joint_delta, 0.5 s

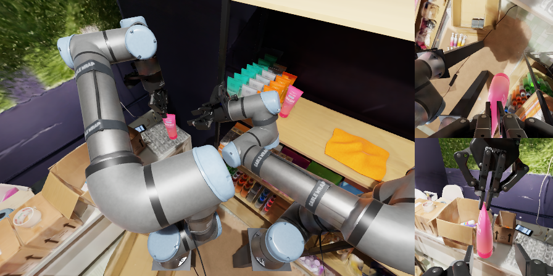R joints -52 -77 -122 -12 124 -19, 399 120 605, 22 87 -44, 97 -24 -1, 55. L joints -67 -90 -74 -123 88 -58, 417 233 607, -25 -15 -96, 96 -17 -23, 11. Camera -92 57 1097, 62 0 -78, 0 -100 0

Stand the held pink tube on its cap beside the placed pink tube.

R500500500500500500501 L478498516488488460489
